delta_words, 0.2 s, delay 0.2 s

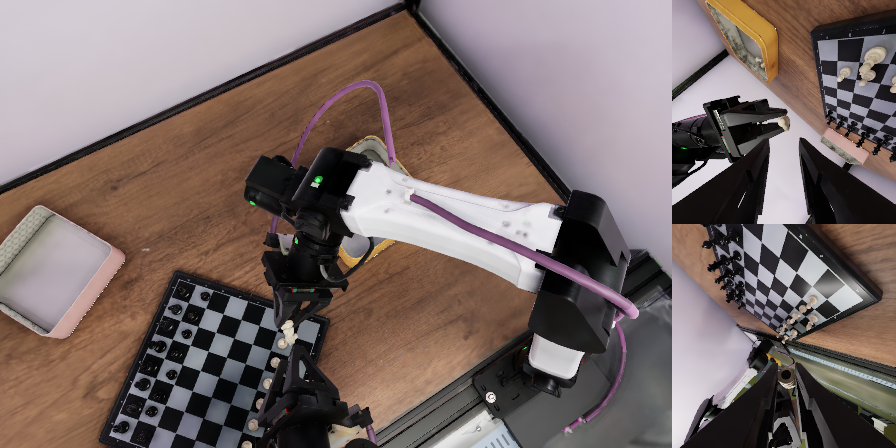R -58 599 82, -33 71 -63, 87 49 10, 17. L -46 575 23, -19 48 86, -57 66 -49, 29. Camera 750, 1 94 34, 100 -2 0

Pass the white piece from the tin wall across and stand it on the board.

R right 0 tipaway 0 close 6 L left 1 down 6 away 10 tipaway 0 close 1
